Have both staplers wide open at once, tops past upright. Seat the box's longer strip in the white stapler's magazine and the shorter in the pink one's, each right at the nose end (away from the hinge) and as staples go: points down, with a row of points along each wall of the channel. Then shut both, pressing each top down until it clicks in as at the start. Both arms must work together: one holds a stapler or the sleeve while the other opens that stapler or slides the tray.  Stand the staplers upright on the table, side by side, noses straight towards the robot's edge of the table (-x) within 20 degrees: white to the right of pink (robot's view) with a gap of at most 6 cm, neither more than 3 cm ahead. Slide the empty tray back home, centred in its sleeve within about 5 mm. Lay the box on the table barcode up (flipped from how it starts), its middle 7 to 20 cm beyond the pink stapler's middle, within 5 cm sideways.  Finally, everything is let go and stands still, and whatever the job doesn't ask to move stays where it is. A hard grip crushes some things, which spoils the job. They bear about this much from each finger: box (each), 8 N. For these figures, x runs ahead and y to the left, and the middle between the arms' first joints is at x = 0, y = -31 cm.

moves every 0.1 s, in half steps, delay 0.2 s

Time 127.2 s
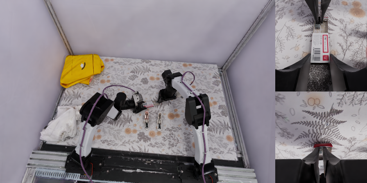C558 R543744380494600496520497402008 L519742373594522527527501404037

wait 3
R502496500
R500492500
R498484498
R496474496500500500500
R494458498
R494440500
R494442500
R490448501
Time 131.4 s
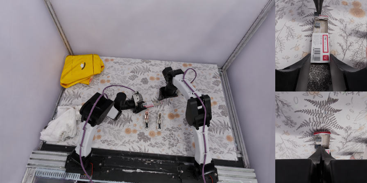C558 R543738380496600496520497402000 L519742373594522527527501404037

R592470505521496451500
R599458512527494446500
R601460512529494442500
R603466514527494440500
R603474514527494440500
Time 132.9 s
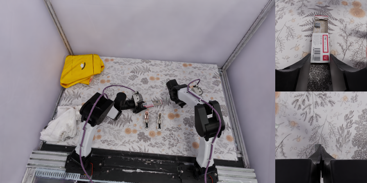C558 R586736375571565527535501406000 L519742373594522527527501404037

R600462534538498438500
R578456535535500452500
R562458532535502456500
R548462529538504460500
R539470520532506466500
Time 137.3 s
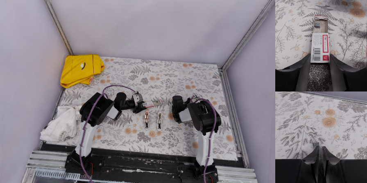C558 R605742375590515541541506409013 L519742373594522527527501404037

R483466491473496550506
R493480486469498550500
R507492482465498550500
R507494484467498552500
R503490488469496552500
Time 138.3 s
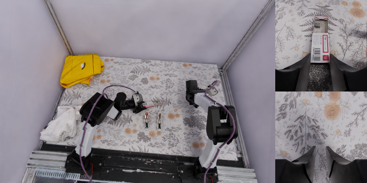C558 R606736377564571530539504408023 L519742373594522527527501404037

R493494484465490552500
R491504479461490552500
R491504477461490554500
R489498479463490554500
R485500477465490554500
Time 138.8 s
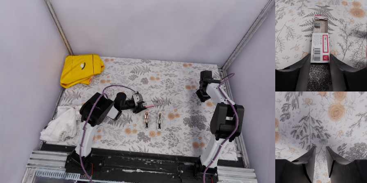C558 R609732380540589521539505408023 L519742373594522527527501404037

R480502475465490554500
R476508471469490550500
R476508471471492544500
R478506473474494540500
R481500479480494533500
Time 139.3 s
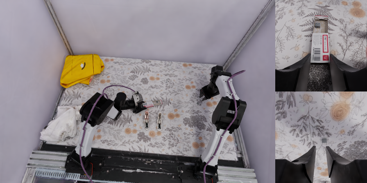C558 R611734382512599508540503408023 L519742373594522527527501404037

R481496479483496525500
R481492477487496517500
R481486479491496511500
R485484483494496506500
R487486487494498504500
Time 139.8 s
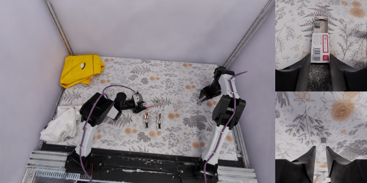C558 R610736381497600500541502409023 L519742373594522527527501404037

R489486487496498504500
R489488489
R494490492
R496490496
R498492498
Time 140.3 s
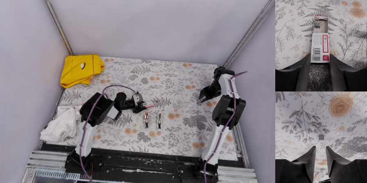C558 R609736380495600498542500409023 L519742373594522527527501404037

R500492502
R500492504
R502492504
R502492504
R502494502
R500494502
R500494504
R500494502
R502494502
R502504504502496498500
R500518506500492498500
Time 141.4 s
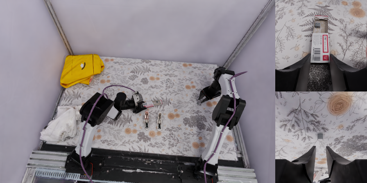C558 R609736379495600497542500409023 L519742373594522527527501404037

R500522506500492500500
R498530504500492500500
R498536504498492500500
R498542502498492500500
R496544498496492500500
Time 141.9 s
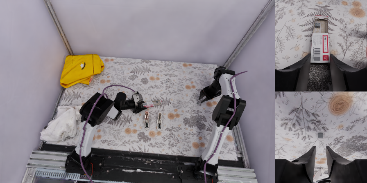C558 R609735380495600499545501411023 L519742373594522527527501404037

R494548494494494502500
R492550494494496502500
R492550494494498502500
R492546494494498500500
R494540494494498500500
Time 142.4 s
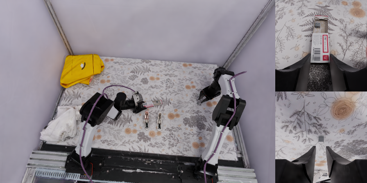C558 R609738380495600499547502412023 L519742373594522527527501404037

R494534496494498500500
R492532494494498502500
R492532494494498502500
R492532494494498502500
R494530494494498502500
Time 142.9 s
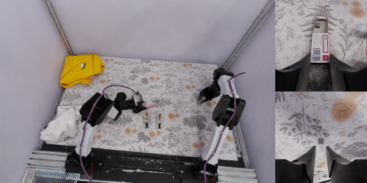C558 R609739380496600500547502412023 L519742373594522527527501404037

R494526494494498500500
R494524496494498500500
R496520494
R498512496
hold
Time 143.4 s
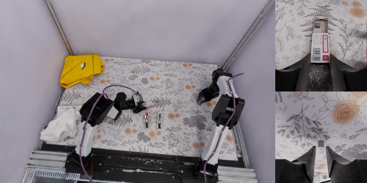C558 R608741379495600498548501412023 L519742373594522527527501404037

R504496500
R504496500
R504496500
R504496500
R504496502
R504496502
R504496502
R504496502
R504496504
R504496504502500500495
R502496502502500500495
R502496504502500500495
R502496504502500500495
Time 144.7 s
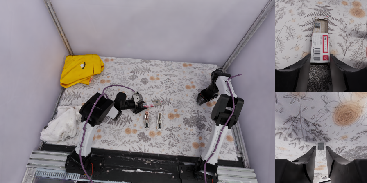C558 R608743379495600497548500412021 L519742373594522527527501404037

R502496502502500500495
R502496502502500500495
R500496502502500500495
R498496502500500500495
R498496500500500500495
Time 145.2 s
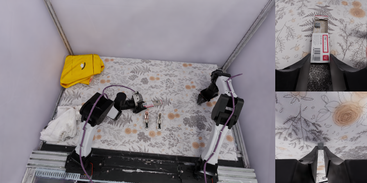C558 R608743379495600497548500412013 L519742373594522527527501404037

hold
hold
R500498502500502500508
hold
hold
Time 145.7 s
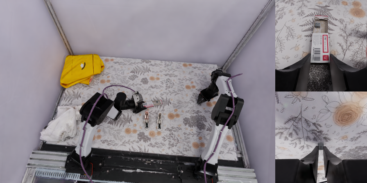C558 R608743379495600497548500412012 L519742373594522527527501404037

hold
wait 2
R500492498
R500480498
R492466494504496498500
R481454491506494496500
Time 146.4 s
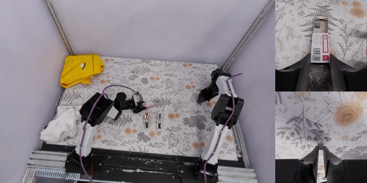C558 R608742380495600498548501412012 L519742373594522527527501404037

R458456474515484489500
R436452462525476484500
R438458470525476484500
R437458484533474484500
R445472491537474482500
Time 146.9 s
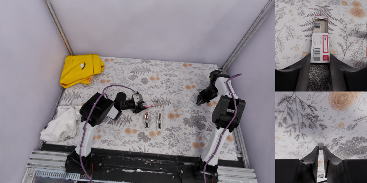C558 R601736372499600500554501416012 L519742373594522527527501404037

R453492477529478482500
R442486471531474482500
R439478482539472480500
R451482483535476482500
R447480479537474480500
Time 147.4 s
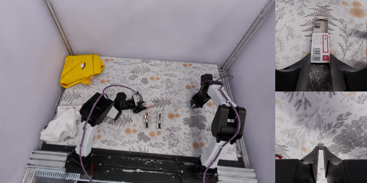C558 R591733366505599515565508424012 L519742373594522527527501404037

R445480483539474480500
R457492485531478482500
R449488479533474482500
R447486483537474480500
R459494482531480482500
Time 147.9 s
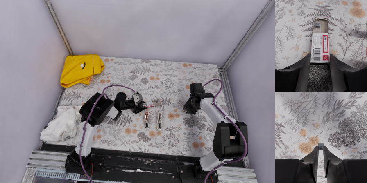C558 R579730358510594532577513437012 L519742373594522527527501404037

R449488479533476482500
R449486485539476480500
R442492471541472476500
R432490466545468475500
R438484476547470477500
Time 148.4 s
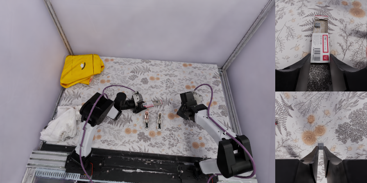C558 R569729351512586549587514453012 L519742373594522527527501404037

R447486481549472477500
R449486485549474475500
R449486485549474475500
R451486483549474477500
R453484483549474477500
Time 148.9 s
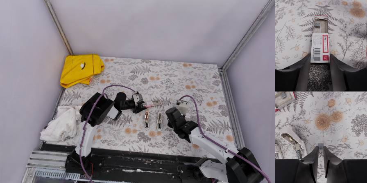C558 R554729342508570571598508481012 L519742373594522527527501404037

R453490491541482484500
R452494501533490488500
R458500508526498494500
R468508508518500495500
R474504508516502497500
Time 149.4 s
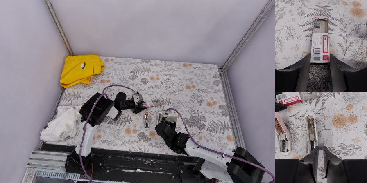C558 R544728338501556583600501498012 L519742373594522527527501404037

R482504507514502501500
R486506507512504501500
R488510507510504503500
R492514504508504504500
R494514502506504504500
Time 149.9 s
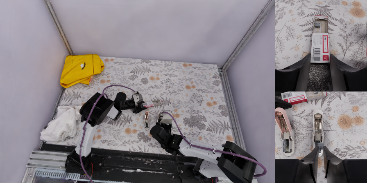C558 R540730338502552585600497499012 L519742373594522527527501404037

R496508502506504504500
R500508500506504502500
R502508500504504502500
R502512500504504502500
R502514498504506502500
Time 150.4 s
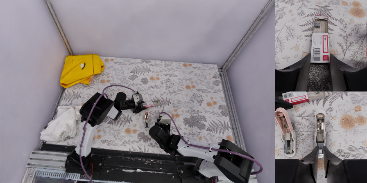C558 R539732338502551586600498499012 L519742373594522527527501404037

R502516498502506502500
R504514498504504502500
R504508500504504502500
R504506500
R504508500
